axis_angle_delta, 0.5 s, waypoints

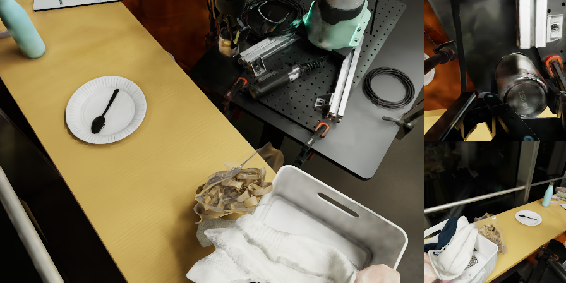R 247 -192 126, 1 0 -100, 36 93 1, 55. Camera 851 221 919, -36 -28 -89, -61 79 0

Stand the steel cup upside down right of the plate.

position: 10.3 -14.6 0.8; rotation: -0.03 0.03 -1.00 8.0; gripper: 1.5
